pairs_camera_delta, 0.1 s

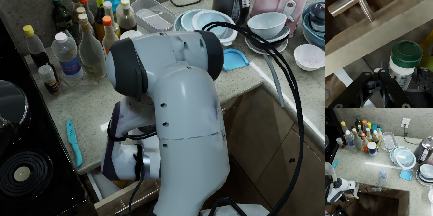R -65 204 1196, -8 48 87, -100 -2 -8, 38. Camera 1030, 0 -55 -83

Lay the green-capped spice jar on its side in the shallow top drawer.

position x=+1 y=+9 z=+6 rotation rx=+2.1 ry=-1.7 rz=+0.7 grip=-38
